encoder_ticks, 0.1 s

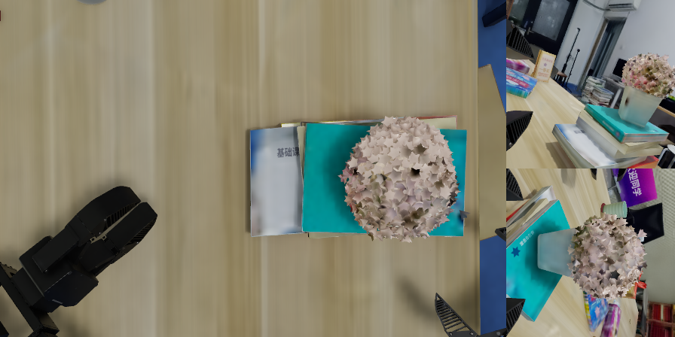R joints 46 -16 -22 -155 -13 31 48, 297 -164 164, 64 69 -34, 73 -68 0, 94. L joints 27 26 21 -112 -26 -50 -30, 353 195 149, 65 -75 -10, -35 -18 -92, 58. Camera 413 51 1016, -2 1 -100, 0 -100 -1
2566,1861,1798,286,1901,2397,2599,94,2360,2346,2289,768,1756,1481,1707,58

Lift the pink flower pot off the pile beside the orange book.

2581,1828,1795,290,1872,2385,2564,94,2322,2349,2290,795,1601,1350,1772,45
